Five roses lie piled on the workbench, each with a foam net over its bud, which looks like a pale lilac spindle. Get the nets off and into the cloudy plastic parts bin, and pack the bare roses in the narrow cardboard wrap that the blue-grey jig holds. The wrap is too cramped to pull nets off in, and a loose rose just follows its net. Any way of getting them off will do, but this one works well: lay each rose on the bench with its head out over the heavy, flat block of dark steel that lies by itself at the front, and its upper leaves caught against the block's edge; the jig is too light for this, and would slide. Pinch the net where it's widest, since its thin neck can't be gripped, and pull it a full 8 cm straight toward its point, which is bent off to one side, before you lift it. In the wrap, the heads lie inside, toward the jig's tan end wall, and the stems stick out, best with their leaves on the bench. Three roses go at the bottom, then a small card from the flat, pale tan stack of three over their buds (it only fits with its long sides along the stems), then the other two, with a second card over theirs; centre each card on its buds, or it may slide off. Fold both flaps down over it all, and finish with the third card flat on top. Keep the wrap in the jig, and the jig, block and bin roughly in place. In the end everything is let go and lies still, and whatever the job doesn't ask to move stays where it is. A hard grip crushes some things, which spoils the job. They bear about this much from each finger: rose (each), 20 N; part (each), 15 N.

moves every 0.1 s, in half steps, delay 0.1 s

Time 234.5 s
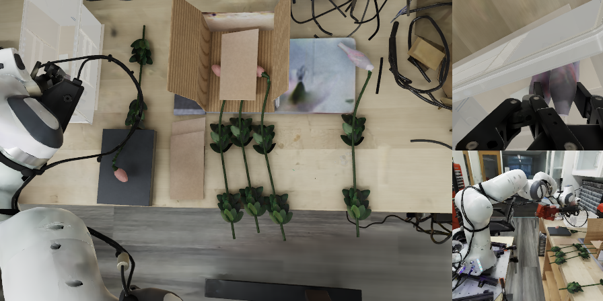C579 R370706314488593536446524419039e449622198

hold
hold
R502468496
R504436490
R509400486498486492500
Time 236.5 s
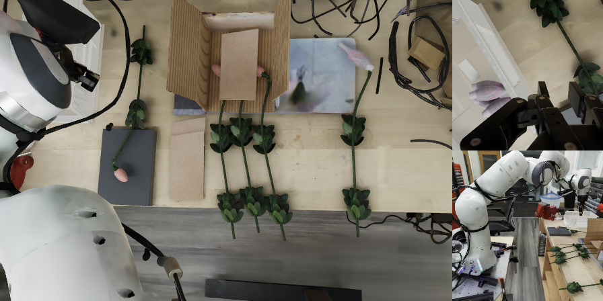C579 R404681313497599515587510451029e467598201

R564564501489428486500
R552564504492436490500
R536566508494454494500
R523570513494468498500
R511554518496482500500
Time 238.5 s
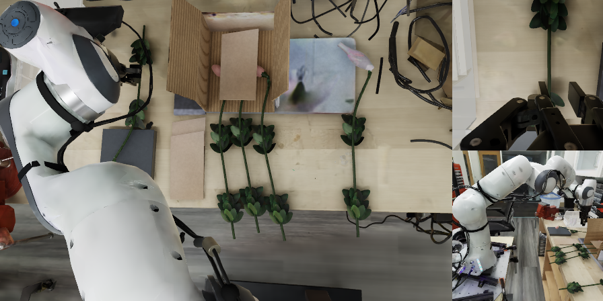C579 R415698314500600509600500496029e473604206

R502500494
R502500496
R502498496
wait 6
R502524504
R501552512
R501576518
R497594524
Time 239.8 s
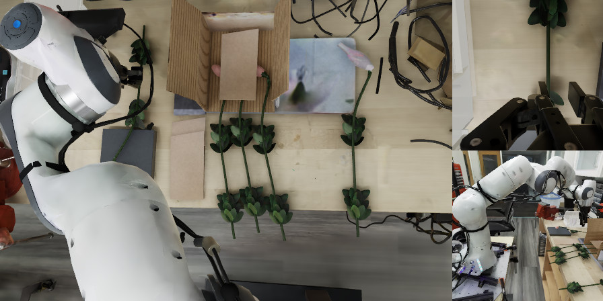C579 R416701312501600507600499496029e472606207

R493600530
R490598536506500504500
R489570534508500504500
R491542534508500504500
R491518530508500502500
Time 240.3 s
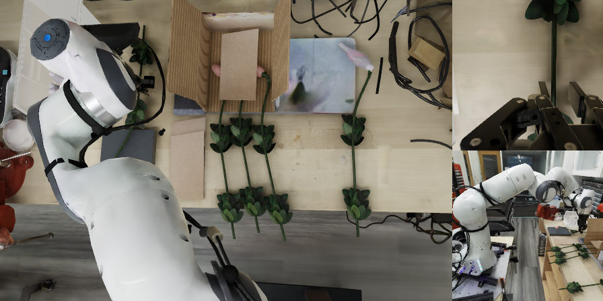C579 R416715313501600505600499496029e471614208

R493506530508500502500
R493504526508500502500
R495508524506500502500
R495510518
R497510514
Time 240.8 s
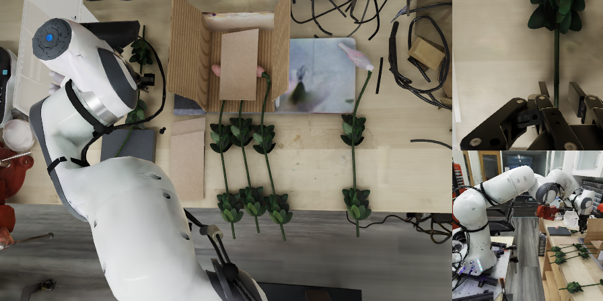C579 R416716315501600507600500496029e470617209

R498508508
R498502504502500500478
R500498502500500500478
R500496500500500500480
R500496498500500500490
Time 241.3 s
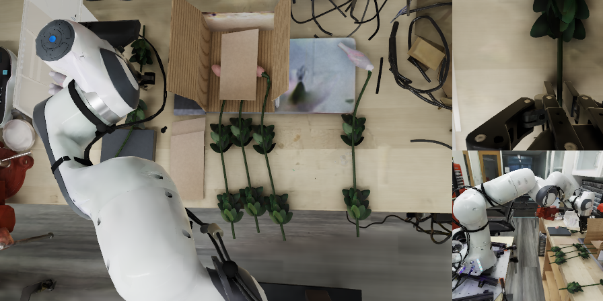C579 R415717317500600509600500496013e470619209

R502498496
R502498496
R502498496
R502498496
R502498496
R502498496
R502498496
R502484502
R502470508
R502440506
R502414504
R504426498
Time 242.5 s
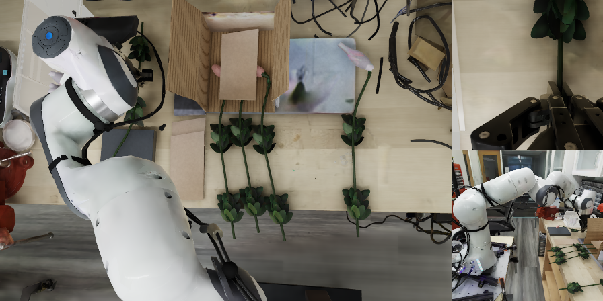C579 R415714318500599510600501496007e470619209

R502448494
R502474490
R499494486494500500500
R499500486494500500500
R499500486494500500500
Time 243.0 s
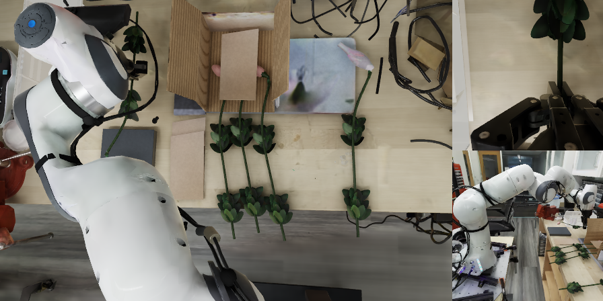C579 R416706319501599511600500496007e470615208

R498498490
R496498492
R498496496
R498496500
hold
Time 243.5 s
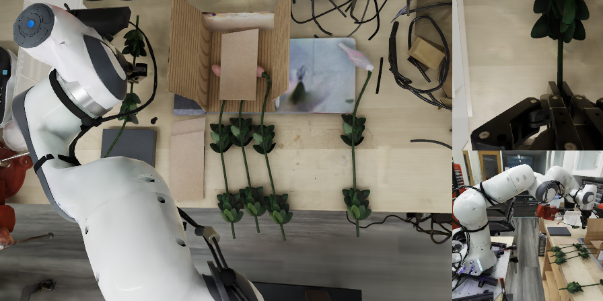C579 R416706318501600509600499496007e470615208

hold
hold
hold
hold
hold
hold
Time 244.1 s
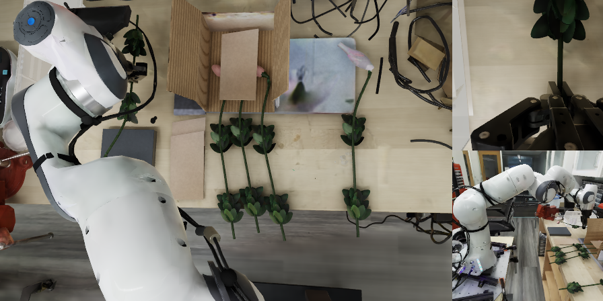C579 R416705318501600509600500496007e470613208

hold
R502468498502504500500
R504432494506508498500
R509384488512516493500
R515350475516526491500
R526328463520536489500
R540322456523544487500
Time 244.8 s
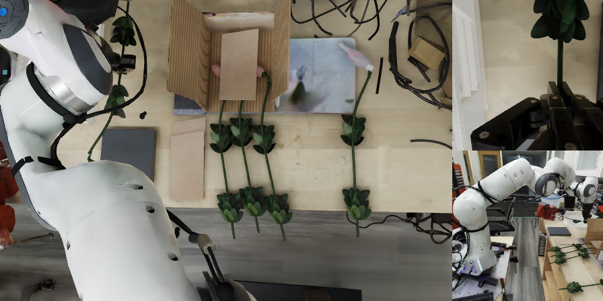C579 R414686319500599515599501488007e471602204

R562328449525556487500
R578338447526566489500
R598362442524582497500
R611384439522592505500
R621416437521600513500
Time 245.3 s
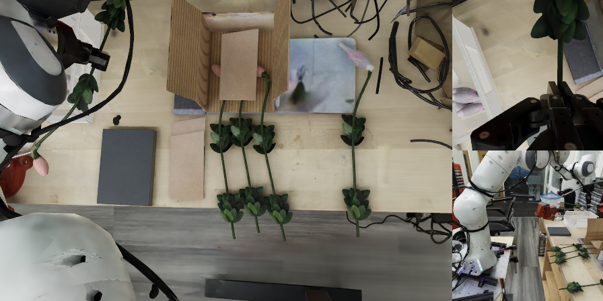C579 R421657313508597524589504455007e475581193

R621438437517604521500
R617462437515606527500
R615478439513606531500
R613490439511608534500
R609498439509608534500
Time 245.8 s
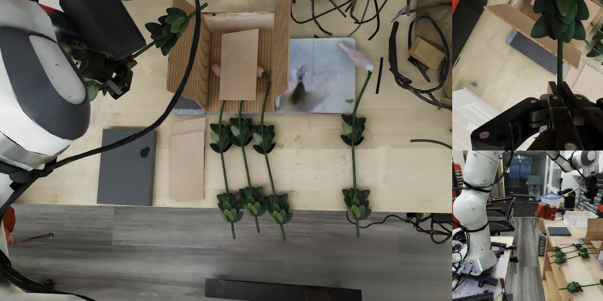C579 R441645304511596524544517412007e482565179

R607504439509608534500
R603508439507608534500
R601514440505608532500
R600516442503608532500
R598520442501608528500
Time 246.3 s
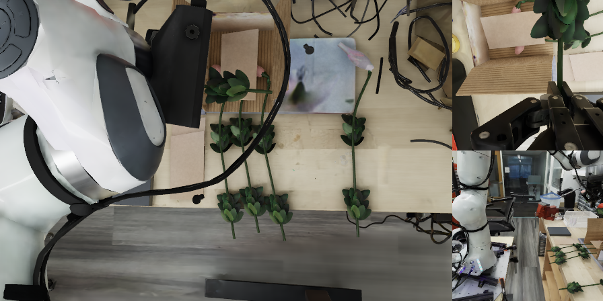C579 R460646295506598519477520405007e488558169

R596522444501608528500
R591530440499608524500
R587538438497610522500
R573560427491608516500
R558578415487606515500
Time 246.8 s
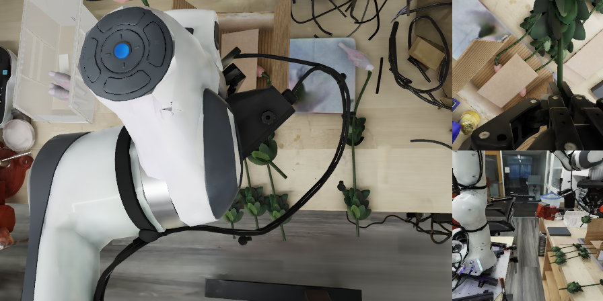C579 R476651284501599511421507439007e492555163

R526606407482588507500
R500626402480570501500
R480642411482548497500
R467652425484534495500
R468652453490524496500
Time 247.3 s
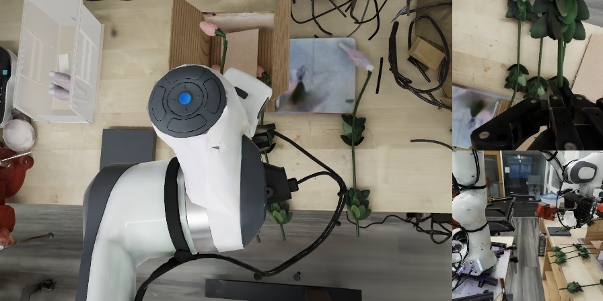C579 R479672266500600495402499478007e493555162

R477648475494518496500
R490632496498514496500
R496618508502510496500
R499598514504508498500
R501586516504508498500
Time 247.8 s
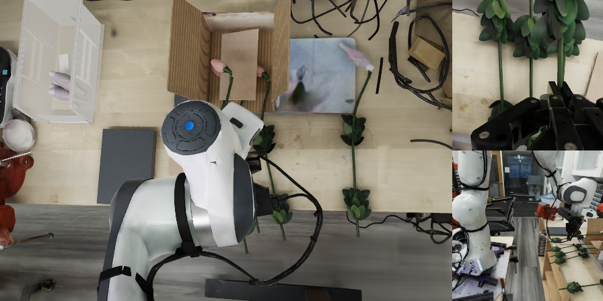C579 R475696260501599489401499484007e490559173

R501558514504508498500
R501534514504508498500
R499514516506508498500
R499506516506506498500
R499504514506506498500
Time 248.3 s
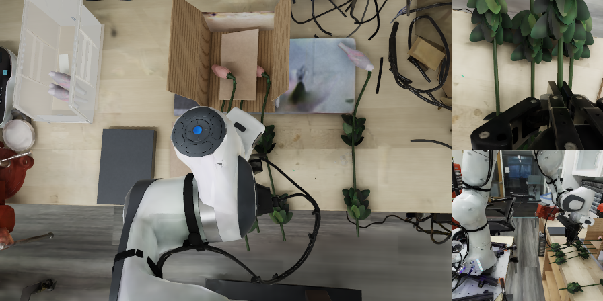C579 R475705261501599489401499484007e489563178

R499504512504506498500
R500506510504506498500
R502506508
R504506504
R506504502
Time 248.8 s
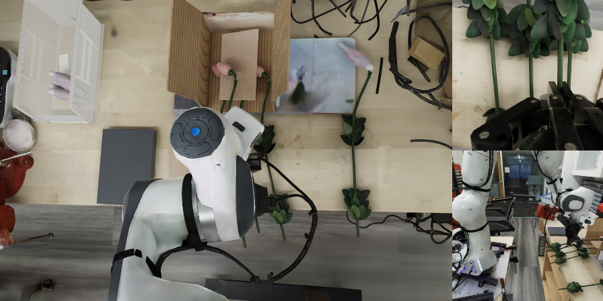C579 R474705262500600491401499488007e489563178

R506502502
R506500502
R504498502
hold
hold
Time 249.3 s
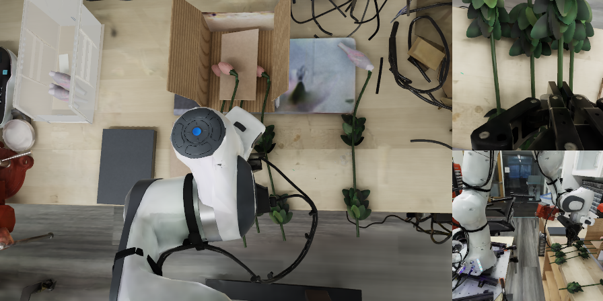C579 R475705262501600491401500488007e489563179

hold
hold
hold
R500504498
R498508498
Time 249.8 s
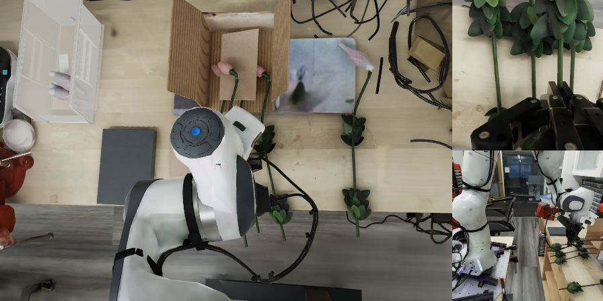C579 R475705262501600491401500487007e489564179

R498514498
R498520498
R498516500
R498518500
R498518500
R500514502
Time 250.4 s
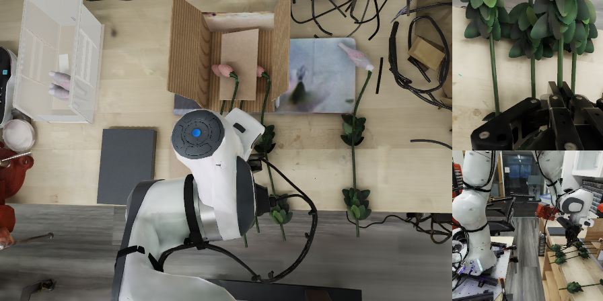C579 R475708262501600491401500487007e488564180

R500510502
R500504502
hold
hold
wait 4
R500502500500502500522
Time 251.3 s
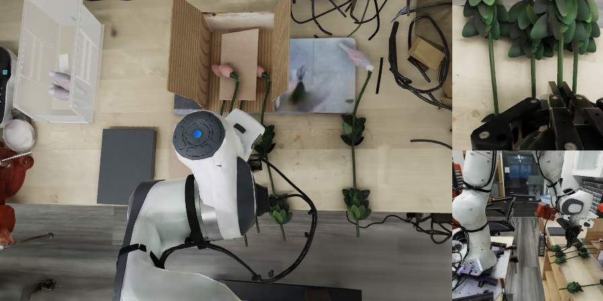C579 R475709262501600491401500487007e488565181

R500502500500502500522
R500502500500500500520
R500500498500500500511
hold
hold
